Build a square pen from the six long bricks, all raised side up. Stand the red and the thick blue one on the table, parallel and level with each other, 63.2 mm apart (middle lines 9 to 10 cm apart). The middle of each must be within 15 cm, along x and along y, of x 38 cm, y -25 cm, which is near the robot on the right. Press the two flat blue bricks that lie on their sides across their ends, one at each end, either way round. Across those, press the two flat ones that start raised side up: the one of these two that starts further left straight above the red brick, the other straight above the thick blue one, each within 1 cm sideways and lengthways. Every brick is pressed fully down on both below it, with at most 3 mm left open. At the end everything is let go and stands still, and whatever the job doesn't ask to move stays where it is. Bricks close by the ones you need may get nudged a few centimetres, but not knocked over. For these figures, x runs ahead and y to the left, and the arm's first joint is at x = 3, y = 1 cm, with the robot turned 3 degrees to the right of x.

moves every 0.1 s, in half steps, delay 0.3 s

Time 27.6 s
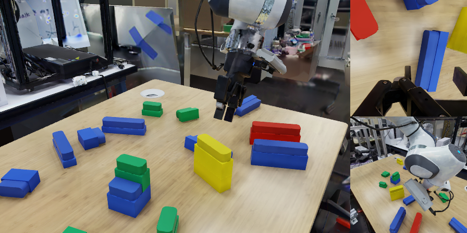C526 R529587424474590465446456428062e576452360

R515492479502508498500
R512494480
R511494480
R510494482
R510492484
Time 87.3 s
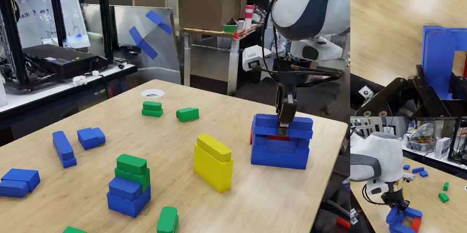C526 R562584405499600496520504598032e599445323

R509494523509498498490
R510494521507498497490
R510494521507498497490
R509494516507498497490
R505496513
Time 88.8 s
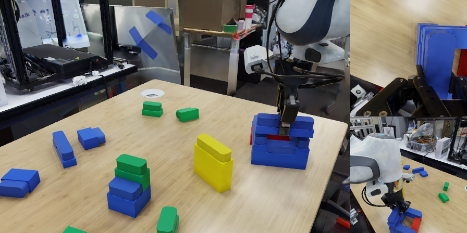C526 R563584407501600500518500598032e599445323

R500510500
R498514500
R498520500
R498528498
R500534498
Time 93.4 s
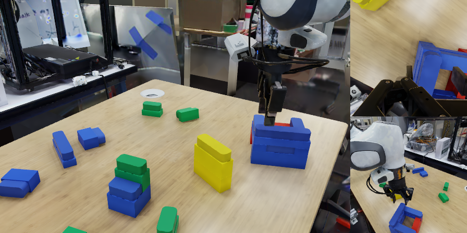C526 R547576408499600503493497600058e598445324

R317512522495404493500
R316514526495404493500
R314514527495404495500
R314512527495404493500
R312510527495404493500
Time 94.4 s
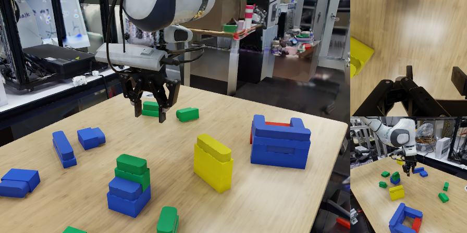C526 R479578409498600502405498530058e563452347

R319516530497410493500
R340522531499418494500
R355528534501426494500
R390524534501444494500
R419518532501458494500
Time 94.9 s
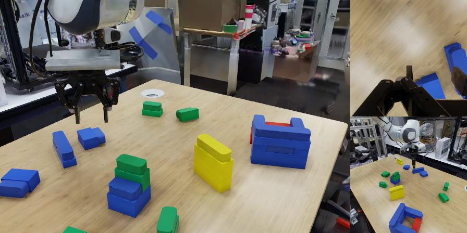C526 R446580410497600500403497474058e544465356

R455504529501472494500
R476492526503482495500
R491484523503490495500
R500480518503492495500
R503482515503494495500
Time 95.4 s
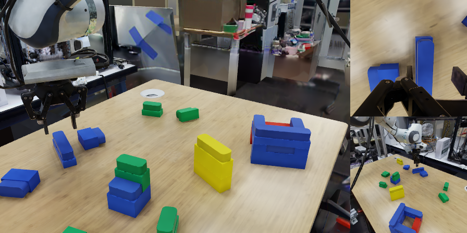C526 R431587412497600499413497451058e533478361

R505484513503494495500
R504486511501496494500
R502492509
R501498506
R499502504
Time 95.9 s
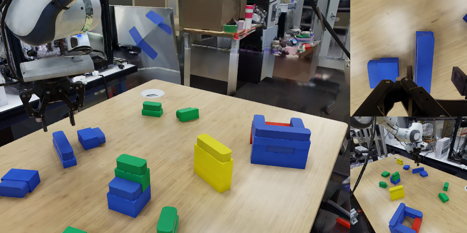C526 R431584414499600500414500449058e532480362

R502504500
hold
hold
hold
hold
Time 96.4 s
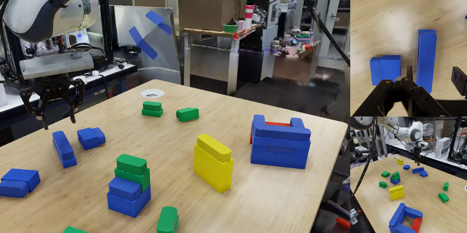C526 R431584414501600500414501449058e532481362

R500506500
R500514500
R497538503
R497562505
R492580509
R487590512
R487584512
R485574511503500505500
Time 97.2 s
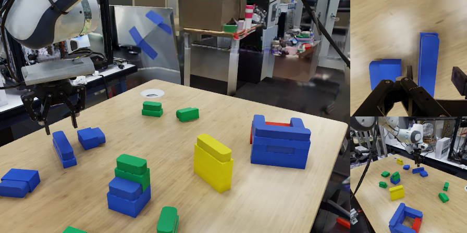C526 R432590414502600499414501449058e531483363

R487554512503500505500
R487538512505500505500
R487522512505500505500
R490514510
R490506510
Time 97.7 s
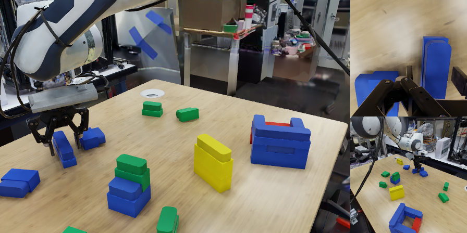C526 R431604414502600499414501449058e528489365

R490504508
R492504509
R492504509
R492504509
R494504507
R497504505
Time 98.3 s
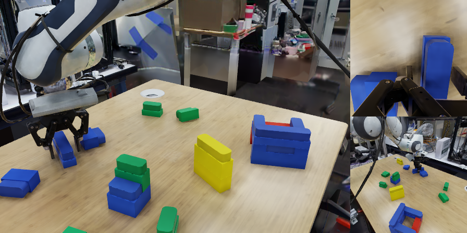C526 R431605415501600499414501449058e528490365

R499502504
hold
hold
hold
hold
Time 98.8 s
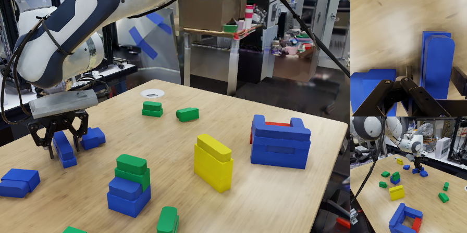C526 R430605416500600500414500449058e527491366

hold
hold
hold
R502498498498502500460
R500498498498502500460
R500500498498502500460
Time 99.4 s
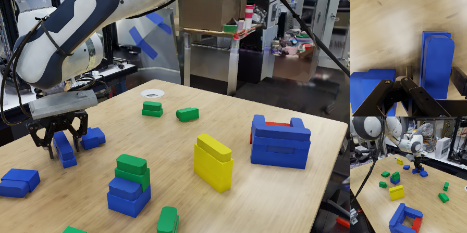C526 R430606416500600501414500448058e527491365

R500500498498502500460
R502500498498502500464
R503500497498502500468
R502494498498502500468
R502488498498502500468
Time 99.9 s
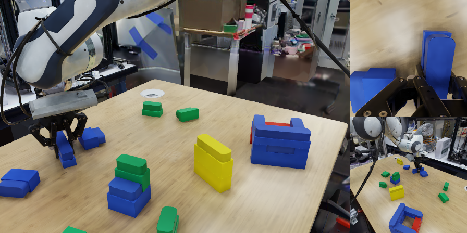C526 R430605416500600501414500448032e527490365

R502456498
R503428497
R505380495
R510344492
R530336492497498497490
R551342493497494497490
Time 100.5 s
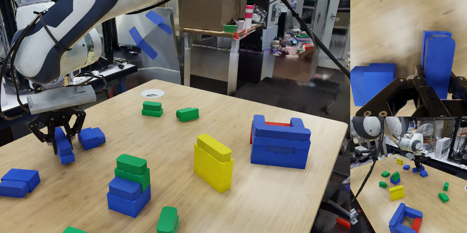C526 R428599417499600501414500449032e529488364

R597388496497486497490
R640432497496476499490
R682474499494470499490
R705494497496466499490
R715502491498464502490
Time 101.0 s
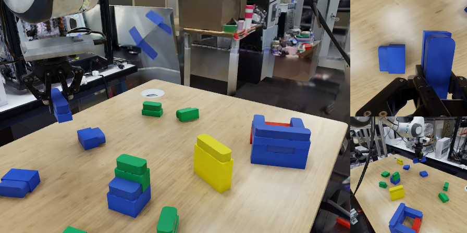C526 R435573419500600502416501446032e537475361

R716502485498462502490
R715498481497462503490
R713496481499462504490
R710496484501462506490
R710496486501462504490
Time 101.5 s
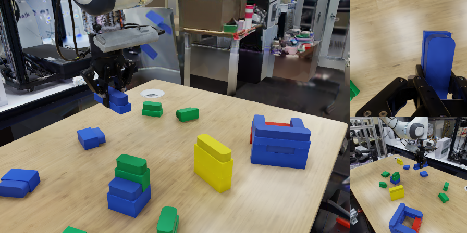C526 R469574424502600500428502431032e554459358

R707496488501462504490
R703496491503462505490
R698496492503462507490
R696498491503462507490
R692498492503462507490
